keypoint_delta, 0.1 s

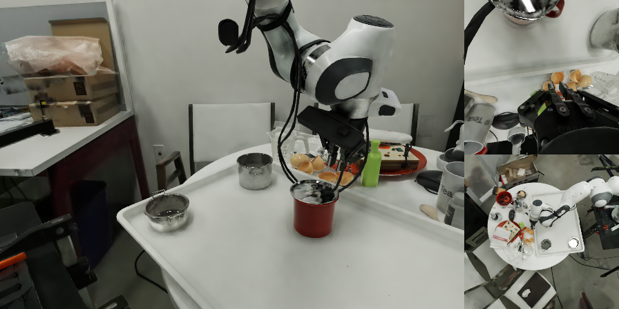R 237 328 679, -1 94 34, -60 -28 75, 19. Camera 403, -2 39 92, 100 6 0

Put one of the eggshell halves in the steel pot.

R500524508498499503504501496
